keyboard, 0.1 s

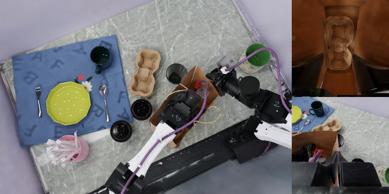R 214 1003 296, -67 38 64, 69 0 72, 3. L 139 1164 195, 32 87 37, 76 -1 -65, 74. Camera 1309, -1 98 21, 100 1 0

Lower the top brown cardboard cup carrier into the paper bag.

R> d1 f1 l1 x1 L> f1 s2
